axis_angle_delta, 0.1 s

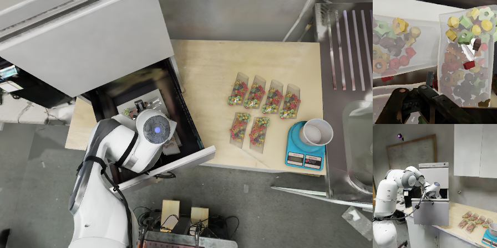R 664 59 185, 35 40 -85, 81 32 49, 78. Camera 438 -208 952, 24 12 -96, 3 -99 -11

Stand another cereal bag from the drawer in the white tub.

position: 0.3 0.1 -0.3; rotation: -0.99 -0.07 0.08 1.0; gripper: 7.7
